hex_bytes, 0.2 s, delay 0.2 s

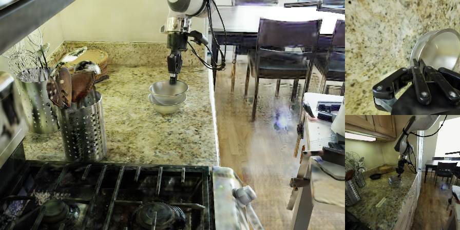R 3 548 1210, -9 90 -43, -25 -44 -86, 8. Camera 625, 0 49 87, 100 0 0

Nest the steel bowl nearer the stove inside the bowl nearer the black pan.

7FE7F281D800800800FF4
